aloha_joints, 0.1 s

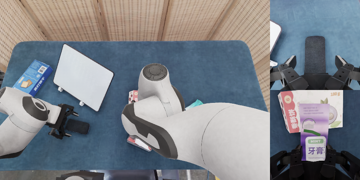R joints 14 0 16 -150 4 145 -13, 357 -36 99, -9 0 -100, -9 -100 1, 44. L joints -13 -3 34 -165 -36 144 106, 284 297 52, -6 -42 -90, -99 14 0, 85. Camera 152 1 841, 39 3 -92, 8 -100 0
[-0.235, -0.058, 0.595, -2.880, -0.634, 2.513, 1.858, 1.00, 0.249, 0.002, 0.286, -2.612, 0.071, 2.539, -0.231, 0.52]

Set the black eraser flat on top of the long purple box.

[-0.243, -0.036, 0.597, -2.867, -0.645, 2.512, 1.871, 1.00, 0.243, -0.031, 0.292, -2.628, 0.086, 2.529, -0.253, 0.04]
